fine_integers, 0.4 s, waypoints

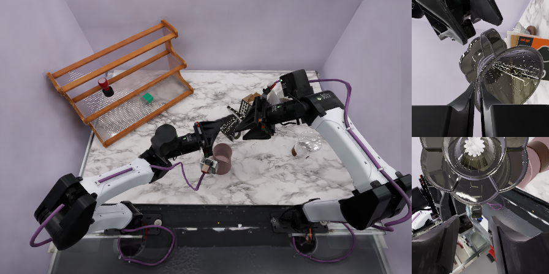R 235 -80 269, 13 79 -60, -16 -58 -79, 45. L 263 -12 261, 28 -96 3, -14 -8 -99, 5. Camera -112 44 852, 49 -1 -87, -1 -100 0
23500,-7986,26948,-22061,2535,-564,4454,26323,-1189,26081,-4598,20702,-21900,516

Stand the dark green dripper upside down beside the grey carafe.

24346,-6850,25661,-22091,2830,-792,4476,26323,-1189,26084,-4597,20701,-21901,20
